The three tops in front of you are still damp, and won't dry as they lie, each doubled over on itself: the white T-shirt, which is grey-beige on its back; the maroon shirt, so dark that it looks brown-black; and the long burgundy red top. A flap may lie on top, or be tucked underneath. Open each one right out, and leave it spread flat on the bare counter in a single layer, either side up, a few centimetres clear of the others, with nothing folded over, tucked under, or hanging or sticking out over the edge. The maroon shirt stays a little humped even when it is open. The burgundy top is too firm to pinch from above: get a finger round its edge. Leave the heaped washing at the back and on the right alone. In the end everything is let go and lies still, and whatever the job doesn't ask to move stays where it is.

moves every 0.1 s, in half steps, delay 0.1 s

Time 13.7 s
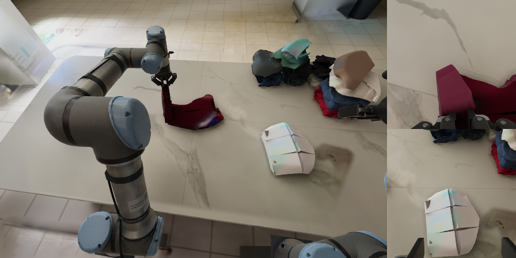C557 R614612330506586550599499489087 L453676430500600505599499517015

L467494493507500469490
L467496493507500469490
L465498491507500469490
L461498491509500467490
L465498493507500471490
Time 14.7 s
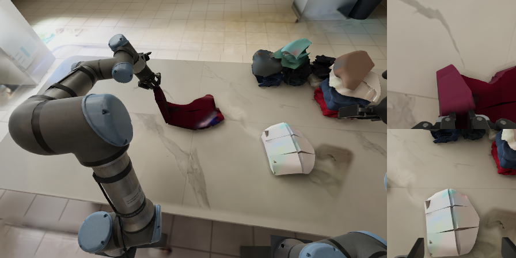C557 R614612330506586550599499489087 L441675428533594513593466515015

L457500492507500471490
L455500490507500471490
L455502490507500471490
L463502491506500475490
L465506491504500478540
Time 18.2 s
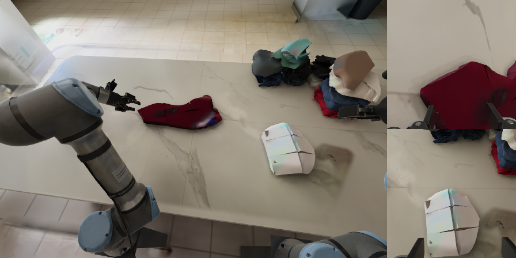C557 R614612330506586550599499489087 L407702421567571521571430510064

L475480494496500504524
L475468494497500506524
L476460496497500506512
L476458496495500507500
L476456496495500507500
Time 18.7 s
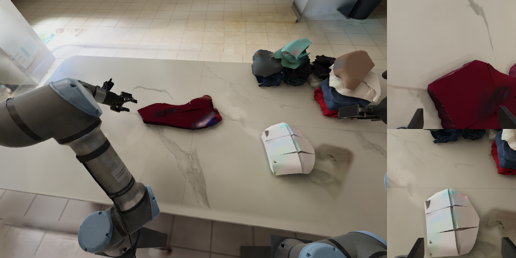C557 R614612330506586550599499489087 L404699420566573519572432512087

L482454496495500509500
L486452497495500509500
L490452497495500509500
L492450499495500509500
L494450499495500509500
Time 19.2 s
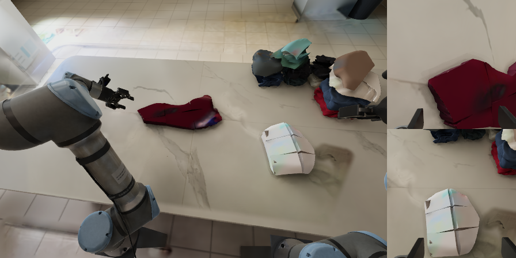C557 R614612330506586550599499489087 L401691419562576517575436514087

L496450500495500509500
L496450500495500511500
L496454500495500509500
L496454500495500509500
L496454498495500509500
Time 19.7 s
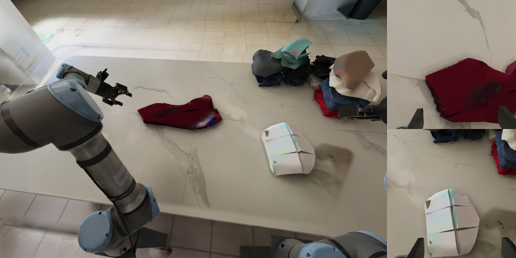C557 R614612330506586550599499489087 L400684419559580515578440515087

L496452498495500509500
L496450498495500509500
L496450500495500509500
L496450500495500511500
L496450500495500511500
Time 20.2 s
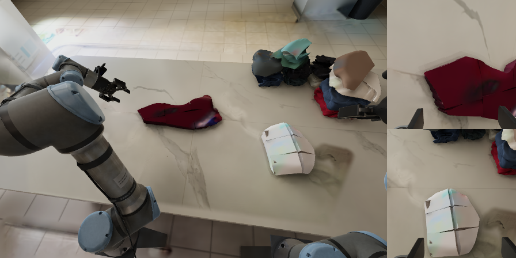C557 R614612330506586550599499489087 L399678419555582513581443517087

L498454500495500509500
L498466500497500506500
L500476500
L500486500
L500492500
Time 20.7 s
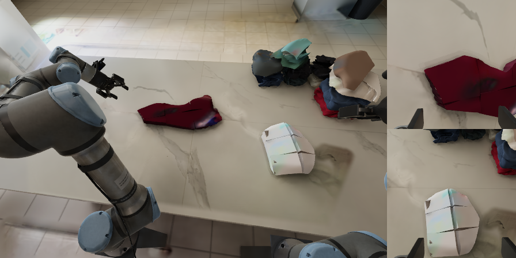C557 R614612330506586550599499489087 L399672419552585511583447518087

L502496500
hold
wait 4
L496504500498500502500
L484510501492496505500
L464520503483490512500
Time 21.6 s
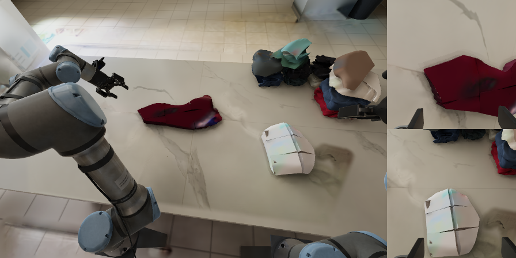C557 R614612330506586550599499489087 L399672418552585511583447518087

L442534507472484521500
L419546509463476530500
L395554512455468538500
L371560514448460549500
L351560516447454559500
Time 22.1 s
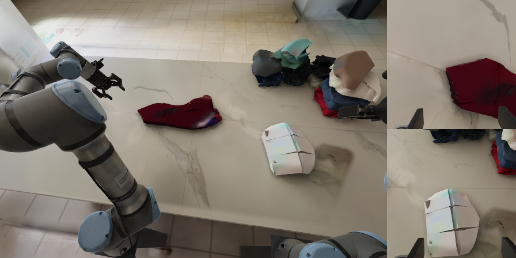C557 R614612330506586550599499489087 L388677420539592501586464536087

L333558519446448567500
L319550522449444575500
L310540525451440583500
L306528528458440588500
L308516531464440594500
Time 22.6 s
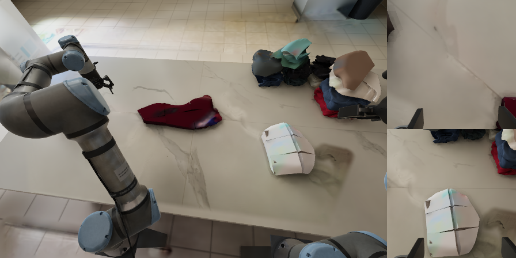C557 R614612330506586550599499489087 L361685423505598480577509564087

L315502537472442595500
L325490540481446596500
L339480543488452593500
L357474541494458589500
L377470541499464580500
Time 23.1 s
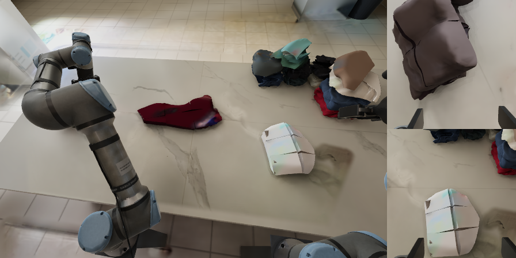C557 R614612330506586550599499489087 L335684429466587464541548578087

L399470537500470570500
L422474531503476556500
L444482523502484540500
L465490515502490526500
L481496508501494514500
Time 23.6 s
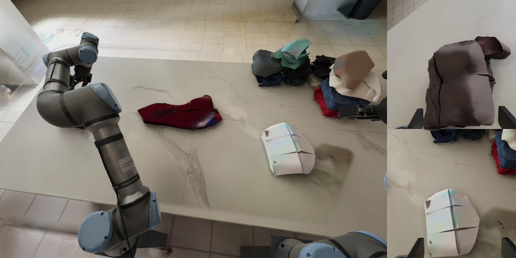C557 R614612330506586550599499489087 L322679433446574459514556582087

L490500505501498508500
L496504502
L498504500
L498506500
L500506500
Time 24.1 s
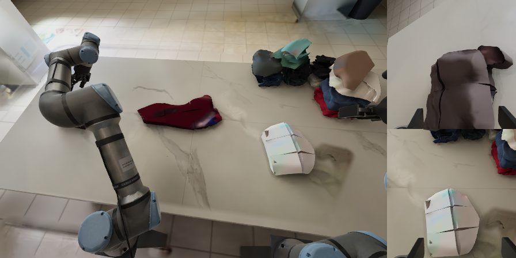C557 R614612330506586550599499489087 L321679434444572459511556582087

L500506500
hold
hold
hold
hold
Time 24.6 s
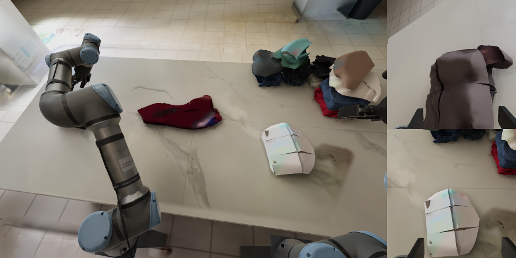C557 R614612330506586550599499489087 L321680434444572459511556582087

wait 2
L500510498496500500500
L498522496494500501500
L497532494490500501500
L495540494488500501500
L496538496488500501500
L493540495490500501500
L493540493490498501500
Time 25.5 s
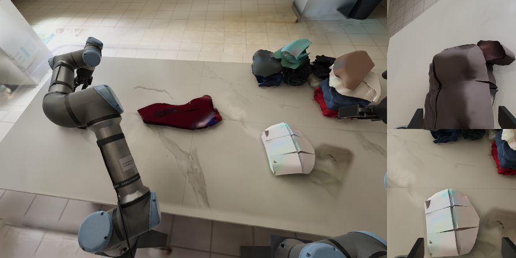C557 R614612330506586550599499489087 L320685433444569455511560579087

L491538491490498501500
L491538491490498501500
L491528493492500501500
L489524491
L485520489
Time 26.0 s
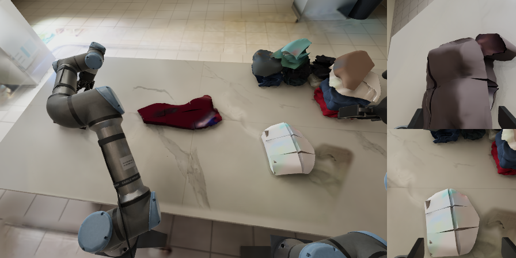C557 R614612330506586550599499489087 L319691432444567451511564576087

L485518487
L485518487
L485516487
L485510487
L485506489
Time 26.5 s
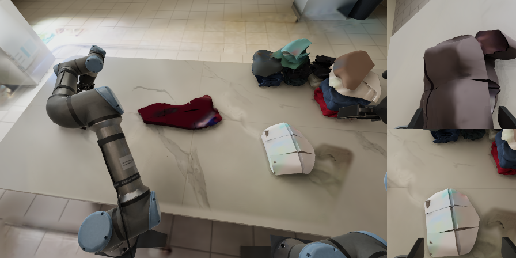C557 R614612330506586550599499489087 L318694430444566451511565575087

L485504489
L487504489
L487502491
L489502493
L491500493
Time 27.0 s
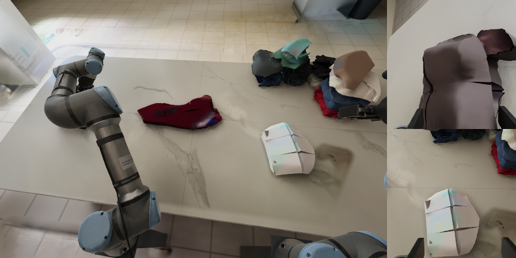C557 R614612330506586550599499489087 L316696429444566451511565575087

L491500495
L491500495
L491500495
L491498495
L491498495
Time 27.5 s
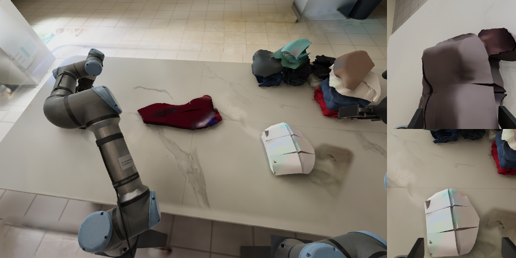C557 R614612330506586550599499489087 L315697428444566451511565575087

L491498495
L491498495
L493498495
L493498495
L493498495
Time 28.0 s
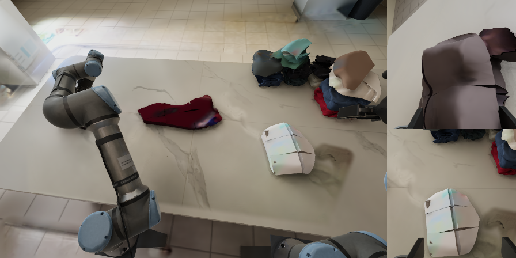C557 R614612330506586550599499489087 L314698427444566451511565575087

L491498495
L492498497
L494496497502500502460
L496496498502500502460
L496494498502500502460
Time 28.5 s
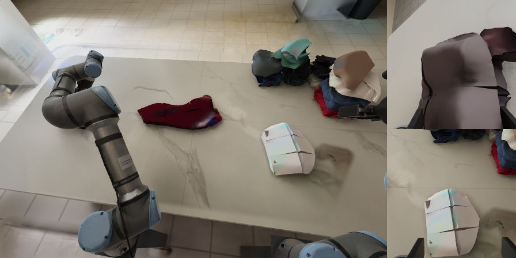C557 R614612330506586550599499489087 L314698427444566451511565575087

L496494498
L496494500500500500460
L498496500500500500460
L498498500500500500460
L500498500500500500460
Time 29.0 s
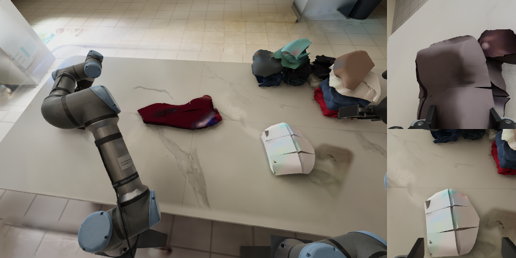C557 R614612330506586550599499489087 L313698427443566451511564576060

L500500500500500500460
L500500500500500500460
L500500500500500500460
hold
hold
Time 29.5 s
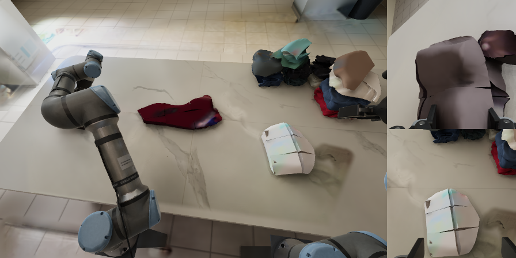C557 R614612330506586550599499489087 L313697427443566451511564576058

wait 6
L500490496506500499490
L499480490514500499490
L499470486520500496490
L498464482524500496490
L499466484524500496490
L498464482524500496490
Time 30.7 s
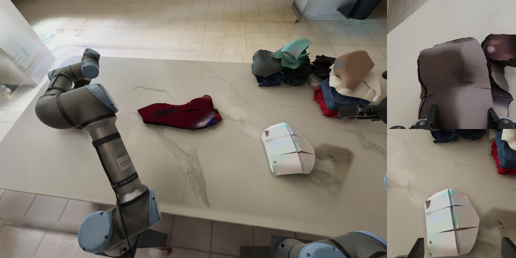C557 R614612330506586550599499489087 L313694425444571457511558581058

L500464482526500498490
L500462480526500498490
L498460478528500497490
L498464480524500496490
L498464478526500496490
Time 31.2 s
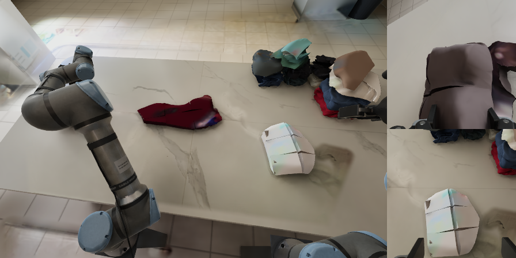C557 R614612330506586550599499489087 L313688422445577467512546588058

L498466476526500496490
L498466474528500495490
L497464472530500495490
L497464470532500495490
L497466470532500495490
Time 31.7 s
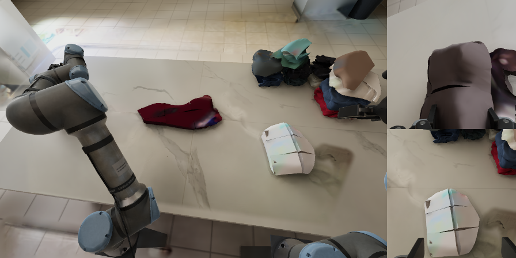C557 R614612330506586550599499489087 L312683418447582478513533593057

L497466468532500497490
L497466468532500497490
L498474474524500498490
L497476472524500498490
L497478470526500496490
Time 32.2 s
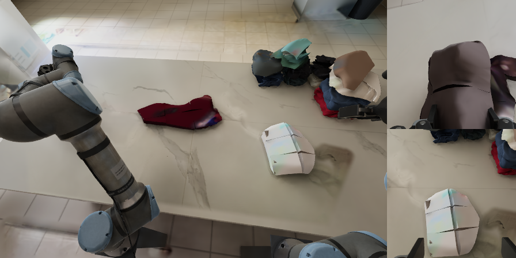C557 R614612330506586550599499489087 L312678414449585491513518597057

L497478466528500495490
L497478466530500495490
L497480462532500495490
L496482460532500495490
L496484458532500495490
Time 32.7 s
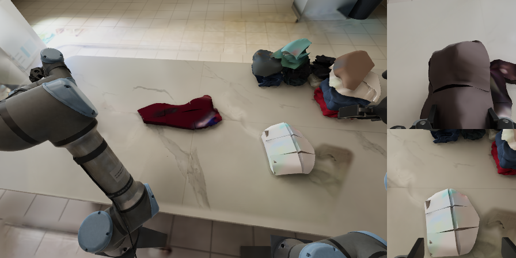C557 R614612330506586550599499489087 L311674409451587504513503599057

L496486458532500497490
L494488458532500497490
L494492456532500497490
L494494456532500495490
L496496456532500495490
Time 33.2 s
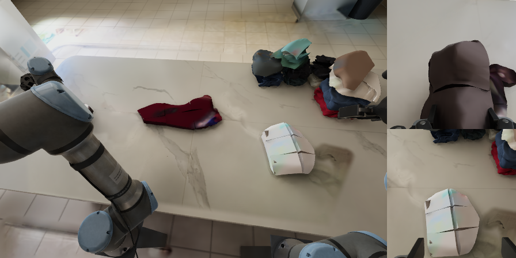C557 R614612330506586550599499489087 L310673402452586518513486598057

L496498456530500495490
L496500454530500495490
L496502454530500497490
L496504454530500497490
L497504462526500498490
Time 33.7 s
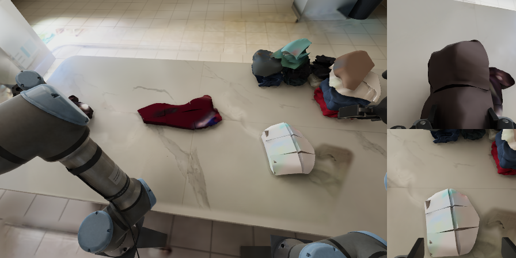C557 R614612330506586550599499489087 L309672395454583532512471595057

L497506462524502498490
L497510462524502498490
L496512460524502496490
L496514458526500496490
L496514458524500496490
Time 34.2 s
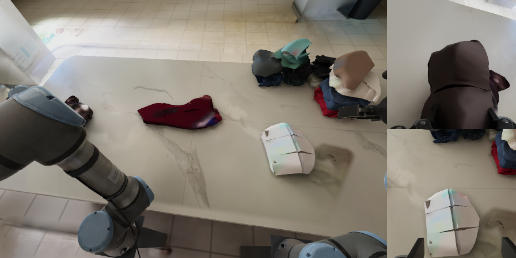C557 R614612330506586550599499489087 L308674389456579542512458590057

L496516458524500496490
L496518460524500498490
L496520460524500498490
L496522460526500498490
L496524460526500498490
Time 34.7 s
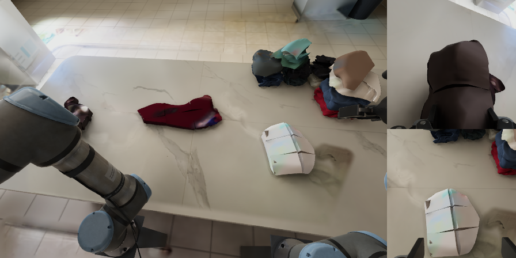C557 R614612330506586550599499489087 L307676383457574552511447584057

L497520468520500496490
L497526470520500496490
L497528470518500496490
L497532470520500496490
L497534468520500496490
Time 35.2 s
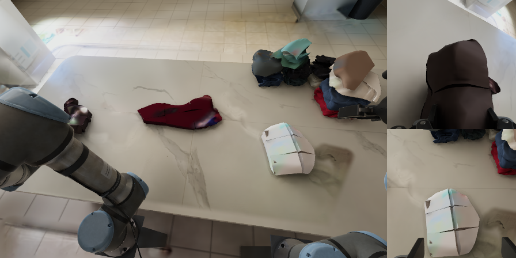C557 R614612330506586550599499489087 L307679378458568560510438578057

L497536468522500496490
L497536470520500496490
L499538472518500496490
L499540472518500498490
L500542474516500499490
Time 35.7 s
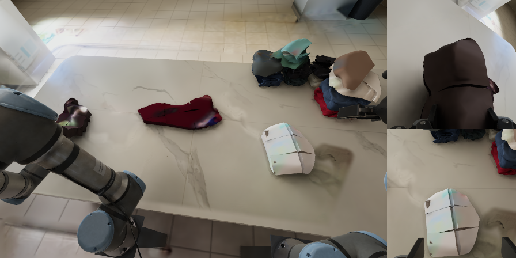C557 R614612330506586550599499489087 L306685373459562567509430570057

L500544474516500497490
L500544476516500497490
L500544476514500497490
L500544476514500497490
L500536480512500497490
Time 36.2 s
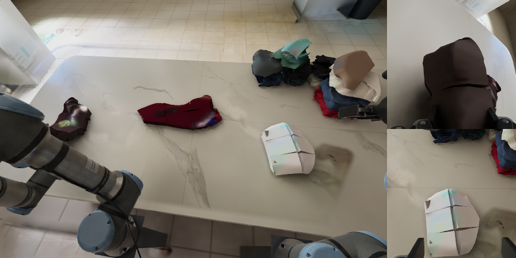C557 R614612330506586550599499489087 L305690370459557571509425565057

L494534480508500499516
L488532479504500500516
L482532476500500500516
L482530478498502500516
L484534477496502500515
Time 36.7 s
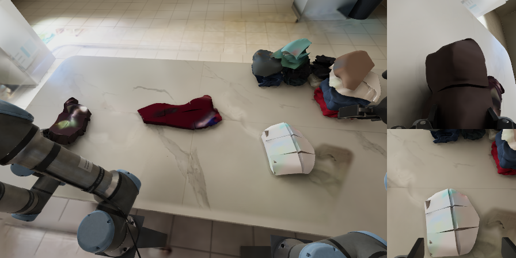C557 R614612330506586550599499489087 L304695366459555573508423563072

L490536477494500501500
L492540475492500501500
L496536478492500501500
L498538474490500499500
L499536472488502499500
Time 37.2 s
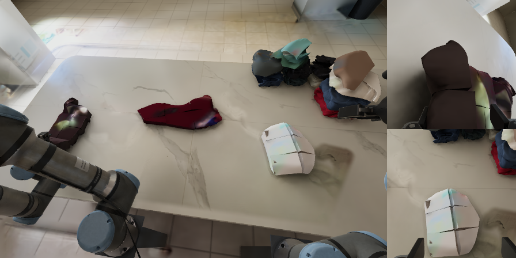C557 R614612330506586550599499489087 L302700363459557571509425566072

L501538468486502499500
L501532472488502499500
L501522466486504497500
L501512462486504495500
L498502458483506493500
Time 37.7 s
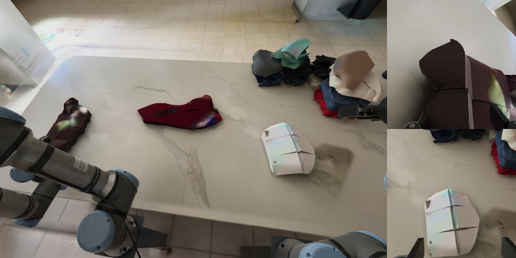C557 R614612330506586550599499489087 L302704358460562567510430571072

L498498454481508494500
L498496452481508494500
L499496462484506495500
L499486470486506495515
L500476476486504495515
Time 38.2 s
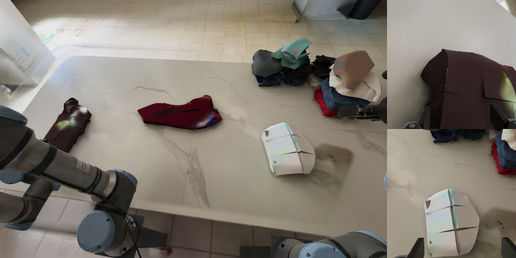C557 R614612330506586550599499489087 L301704352464569563510436576072

L498466480486504495515
L498460482486504495515
L498456482486504495505
L499456484486504495500
L501462486488504497500
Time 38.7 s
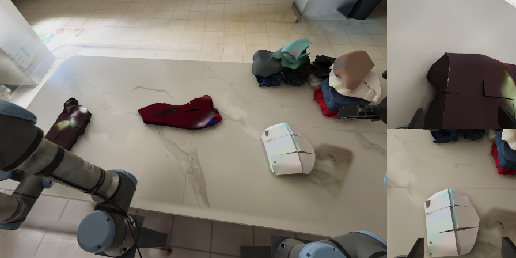C557 R614612330506586550599499489087 L301698349467575558510442581087

L501460490488504497500
L501458492488504497500
L501456494488504497500
L501454494488504495500
L501452494488504495500
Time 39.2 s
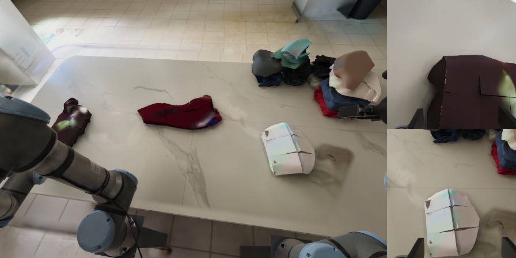C557 R614612330506586550599499489087 L301692347469579553511447584087

L501452494488504495500
L502452496486504497500
L500462496490504497500
L500474498492502499500
L500484500
